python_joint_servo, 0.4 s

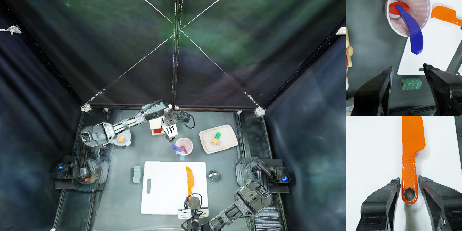R joints 38 33 3 -39 87 139, -126 -101 40, 75 6 -66, 8 -100 0, 24. L joints 28 27 -30 -19 94 4, 158 19 200, -31 -12 -94, -88 -34 33, 46. Camera -165 8 1134, 44 -1 -90, 2 -100 2
right.servo_j([0.658, 0.577, 0.060, -0.673, 1.514, 2.428])
right.gripper.move(0.024)
left.servo_j([0.484, 0.463, -0.520, -0.338, 1.632, 0.075])
left.gripper.move(0.046)

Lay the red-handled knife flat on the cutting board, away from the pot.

right.servo_j([0.661, 0.608, 0.061, -0.683, 1.505, 2.450])
right.gripper.move(0.000)
left.servo_j([0.458, 0.538, -0.650, -0.365, 1.699, 0.067])
